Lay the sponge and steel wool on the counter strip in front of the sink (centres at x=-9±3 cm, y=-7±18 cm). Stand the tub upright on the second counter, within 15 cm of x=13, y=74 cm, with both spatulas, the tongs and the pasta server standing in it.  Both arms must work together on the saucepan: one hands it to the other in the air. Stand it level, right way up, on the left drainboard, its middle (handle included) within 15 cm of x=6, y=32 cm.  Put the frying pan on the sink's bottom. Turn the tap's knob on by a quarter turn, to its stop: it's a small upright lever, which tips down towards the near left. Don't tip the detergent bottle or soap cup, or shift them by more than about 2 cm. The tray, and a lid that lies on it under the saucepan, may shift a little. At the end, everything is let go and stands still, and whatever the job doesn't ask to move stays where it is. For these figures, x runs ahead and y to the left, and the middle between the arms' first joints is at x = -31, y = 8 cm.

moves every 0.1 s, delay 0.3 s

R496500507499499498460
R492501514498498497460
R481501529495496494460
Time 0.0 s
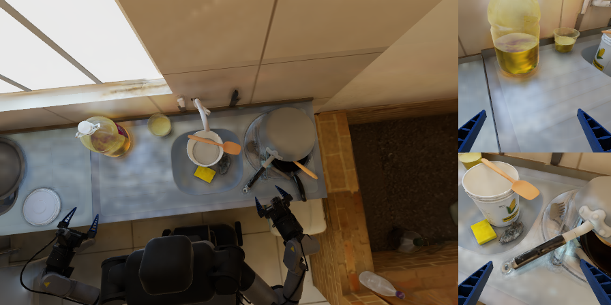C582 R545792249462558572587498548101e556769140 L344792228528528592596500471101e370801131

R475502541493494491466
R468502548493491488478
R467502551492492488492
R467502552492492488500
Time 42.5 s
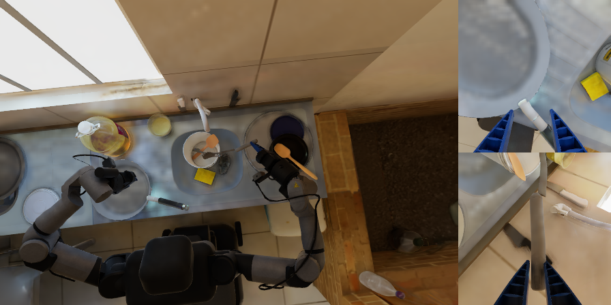C582 R526765302442549565436424500016e570727190 L396788259506600505580492559040e347721208

R460501511513485488490
R467510502511487490490
R472518494509489491490
R476525490508491491490
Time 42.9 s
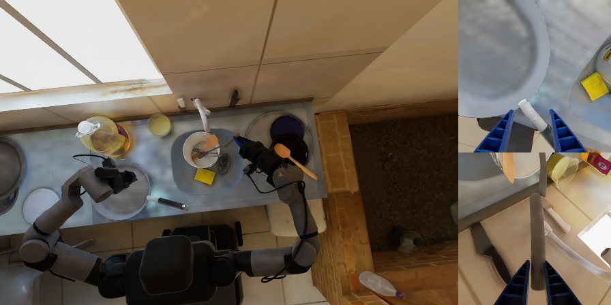C582 R509764308435548559427439469016e568728201 L396788259506600505580492559040e347721208

R477528488508492491490
R477528487507492491490
R477528486507491491490
R478529486508491491490
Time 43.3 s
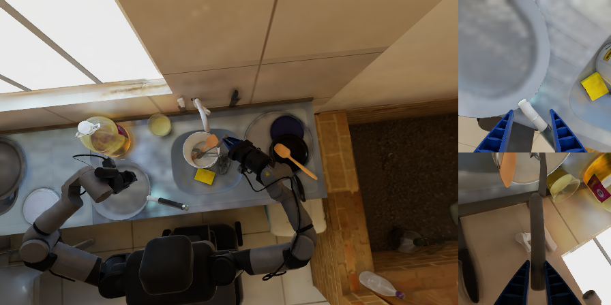C582 R498771307434549557425456450016e567729205 L396788259506600505580492559040e347721208

R479530487507491491490
R478530486507491491490
R477528487508492491490
R478527486508492491490
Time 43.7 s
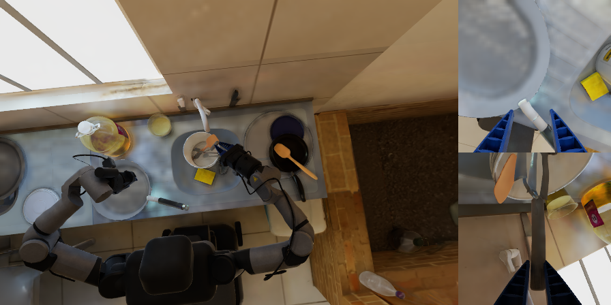C582 R488781302433550555428473436016e567730207 L396788259506600505580492559040e347721208

R477525487507491492490
R483519490505493494525
R488513493504495496525
R494506496502498498520
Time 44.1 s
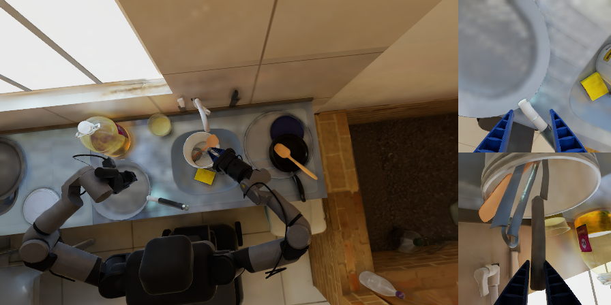C582 R480791297434553553433491426015e566732211 L396788259506600505580492559040e347721208

R498503497e497495503
hold
hold
hold
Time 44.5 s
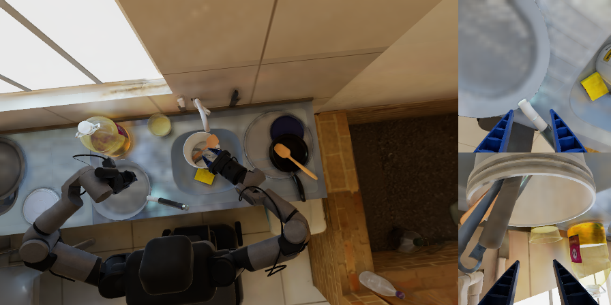C582 R476796295433553552437498422039e564732214 L396788259506600505580492559040e347721208

R499502499
hold
hold
hold
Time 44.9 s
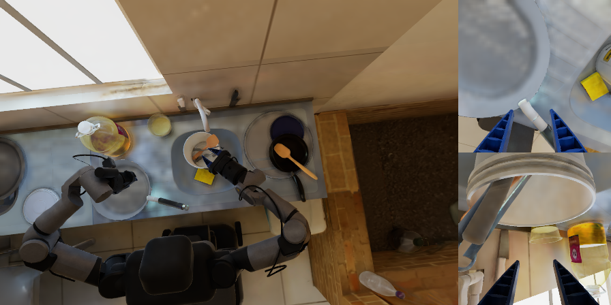C582 R476796295433553552437498422039e564731214 L396788259506600505580492559040e347721208

hold
R504495497
R507490495
R514479491
R520472487499501500500
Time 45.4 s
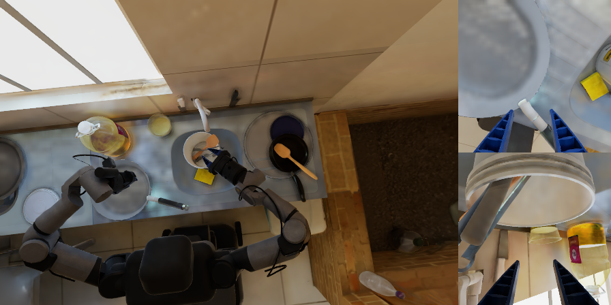C582 R476796295433554552437498422039e564730213 L396788259506600505580492559040e347721208

R528474486493507502510
R533479486488511505510
R540490486481517507506
R545498487474523509500
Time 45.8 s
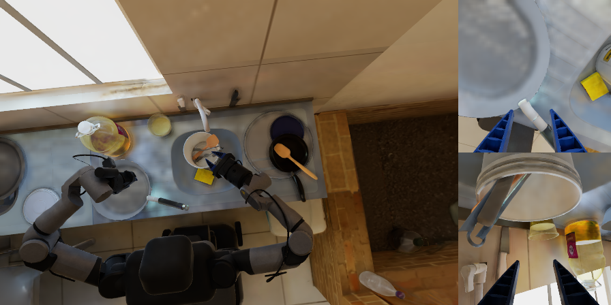C582 R482789290434555551436494423041e567729204 L396788259506600505580492559040e347721208

R548502488471525509500
R548503489470526509500
R549505489470526509500
R549505488470526509500
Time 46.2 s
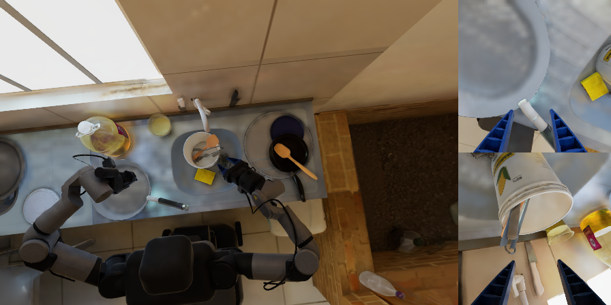C582 R498786283441565548421465450049e571729192 L396788259506600505580492559040e347721208

R550505488471526510500
R549505489471527510500
R553509492475530511500
R555510495479531511500
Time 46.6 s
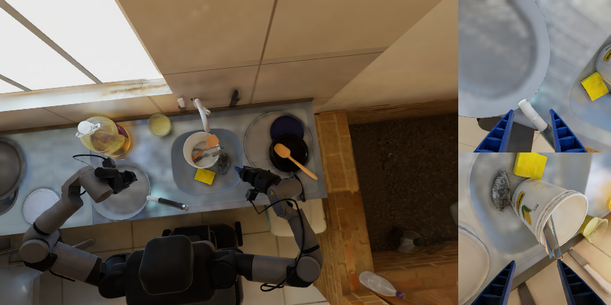C582 R518789277447577535418442503049e571729188 L396788259506600505580492559040e347721208

R562515495482534511500
R564516497486536510500
R565517497486537510500
R564517497486536510500
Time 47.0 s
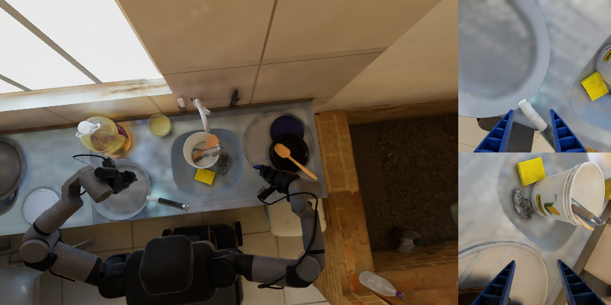C582 R539792274448580531442440555049e571729187 L396788259506600505580492559040e347721208

R565517497486536510500
R564518497486536510500
R564518497486536510500
R563518496486536510500
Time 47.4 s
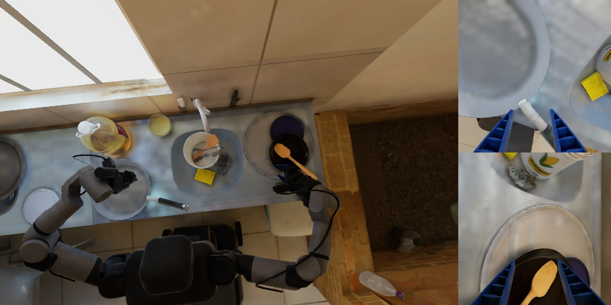C582 R564798274454579541489449585049e571729186 L396788259506600505580492559040e347721208

R560517496487534509500
R558517496487532508500
R543514496490524505500
R531511496492515502500
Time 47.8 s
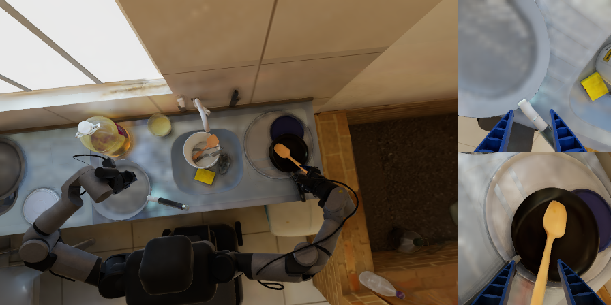C582 R589804274464581547542469585049e571731194 L396788259506600505580492559040e347721208

R515505497496507501500
R507505496498502499500
R501501498
hold
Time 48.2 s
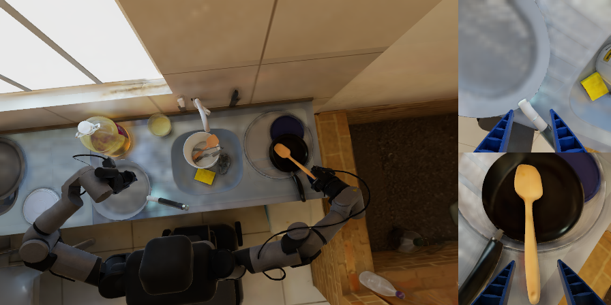C582 R604808273472584547567483572049e569737205 L396788259506600505580492559040e347721208

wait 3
R503504498
R504509496500498499500
R503519495500496499500
R502524497500497499500
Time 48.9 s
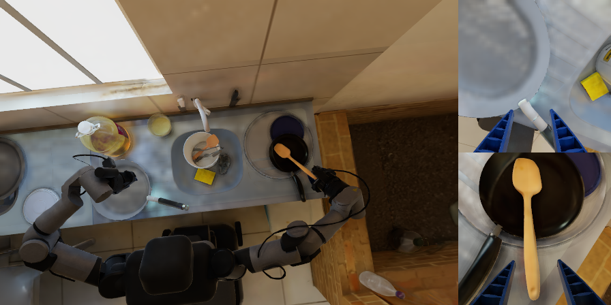C582 R605809273472584547568483571049e569739207 L396788259506600505580492559040e347721208

R500529499
R496527506e497523509
R494525509e496525510
R494523508e495525510
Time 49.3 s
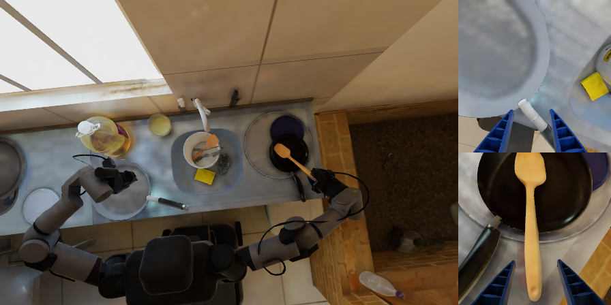C582 R606816272472584546565481573049e569745209 L396788259506600505580492559040e347721208

R496517506500499500460e496521507
R497512503500499500460e496518505
R499507501499499500464
R499503500499499500480
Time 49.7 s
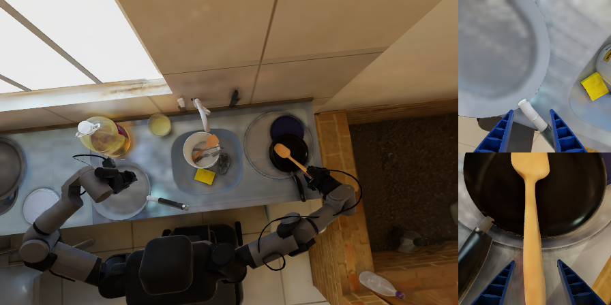C582 R604825275472584547565481573042e568751212 L396788259506600505580492559040e347721208

R499503499499500500480
R499503499500500500480
R499502499
R498501500
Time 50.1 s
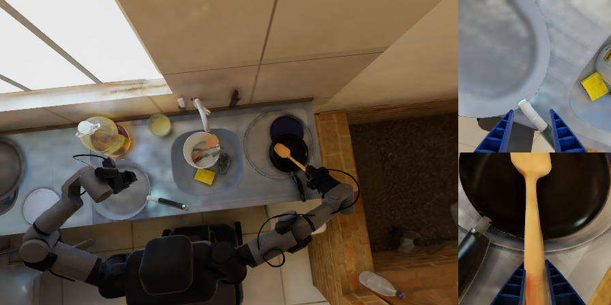C582 R604826276472584547565481574021e567756213 L396788259506600505580492559040e347721208

hold
hold
Re499503501
hold
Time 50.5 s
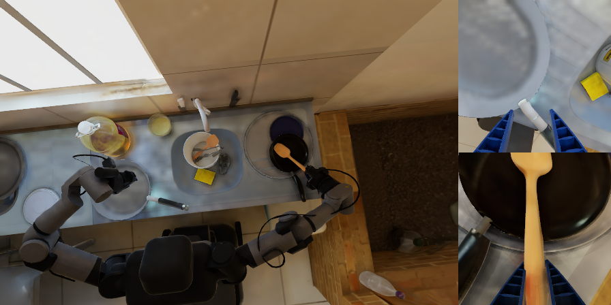C582 R604827276471584547565481574021e567755213 L396788259506600505580492559040e347721208

R500495499
R500489499
R498477501e502477497
R496466504501499500490e502469494
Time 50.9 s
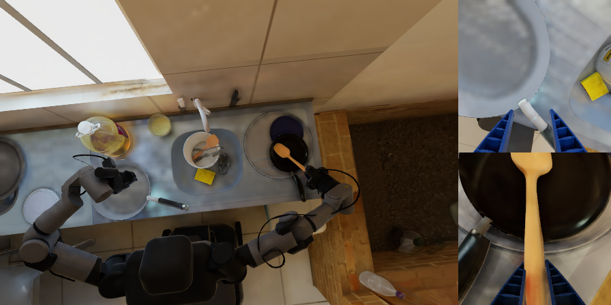C582 R604827276471584546564481574021e567753213 L396788259506600505580492559040e347721208

R485460509502498499490e504458481
R475460513504497498490
R458457522507494499490
R450458525508492498490
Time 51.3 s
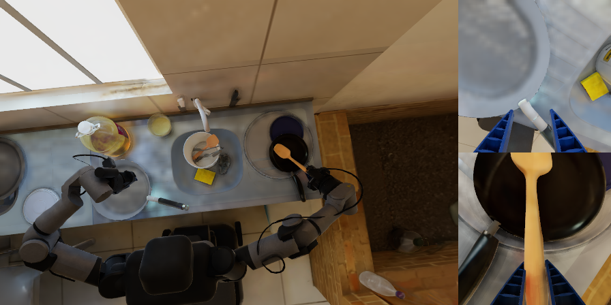C582 R603819274473586543563482575021e568743209 L396788259506600505580492559040e347721208

R446459526508491498490
R447460523507492497490
R449463520506492496490
R449464518505491497490
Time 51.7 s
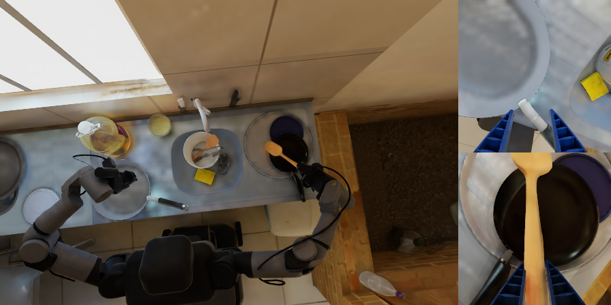C582 R589806279474586544557477579021e571732195 L396788259506600505580492559040e347721208

R450465517504492497490
R450465517505492496490
R451467516505492496490
R454470514504492496490
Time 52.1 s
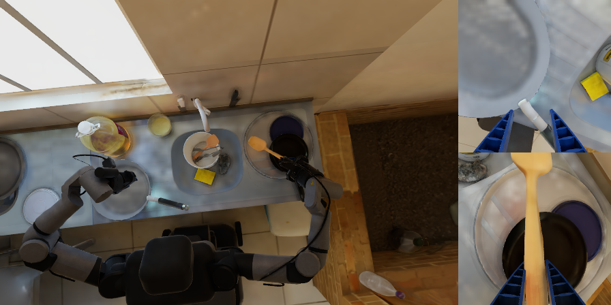C582 R570792286475586545548470583021e571730191 L396788259506600505580492559040e347721208

R466477510503494497490
R476484507502496499490
R487492504
R493496502
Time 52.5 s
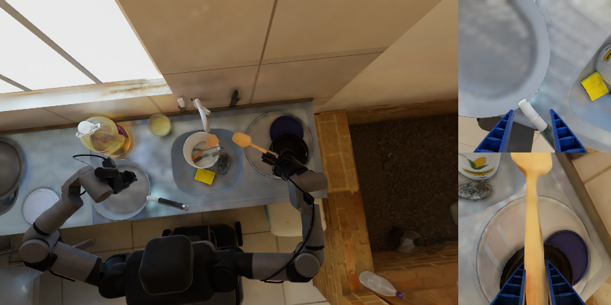C582 R553781291476585547538464585021e570729193 L396788259506600505580492559040e347721208

R497498500
R497498500
R497498500
R497498500
